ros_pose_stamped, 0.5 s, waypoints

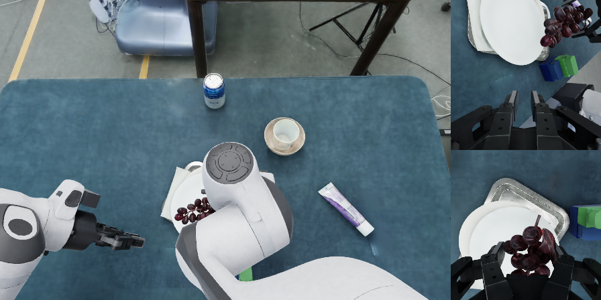R 405 -29 140, 0 0 -100, -100 -4 0, 57. L 324 183 170, -5 -64 -76, -33 -71 62, 18. Camera 250 -28 882, 38 2 -92, 2 -100 -1
right_pose: {position: {x: 0.4052, y: -0.0286, z: 0.1397}, orientation: {x: 0.722, y: -0.691, z: 0.003, w: 0.000}}
right_gripper: {position: 0.0570}
left_pose: {position: {x: 0.3242, y: 0.1834, z: 0.1703}, orientation: {x: 0.924, y: -0.165, z: 0.034, w: 0.343}}
left_gripper: {position: 0.0181}

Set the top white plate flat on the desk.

right_pose: {position: {x: 0.4054, y: -0.0284, z: 0.1396}, orientation: {x: 0.723, y: -0.691, z: 0.002, w: 0.000}}
right_gripper: {position: 0.0169}
left_pose: {position: {x: 0.3236, y: 0.1512, z: 0.1045}, orientation: {x: 0.887, y: 0.101, z: 0.049, w: 0.448}}
left_gripper: {position: 0.0182}
